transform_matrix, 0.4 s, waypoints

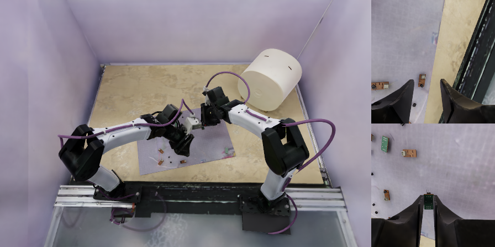R 329 -39 74, 35 44 -83, 32 -89 -33, 13. L 188 26 81, -3 -67 -74, -81 -41 41, 37. Camera -139 -23 915, 48 7 -87, 8 -100 -3
right matrix: 0.881 0.321 0.348 0.329 0.151 -0.887 0.436 -0.039 0.449 -0.331 -0.830 0.074; gripper: 0.013
left matrix: 0.581 -0.813 -0.033 0.188 -0.619 -0.415 -0.667 0.026 0.529 0.408 -0.744 0.081; gripper: 0.037

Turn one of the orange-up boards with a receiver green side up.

right matrix: 0.876 0.334 0.349 0.329 0.294 -0.942 0.164 -0.049 0.384 -0.041 -0.923 0.036; gripper: 0.000
left matrix: 0.356 -0.932 0.068 0.169 -0.821 -0.347 -0.453 0.028 0.446 0.105 -0.889 0.054; gripper: 0.038
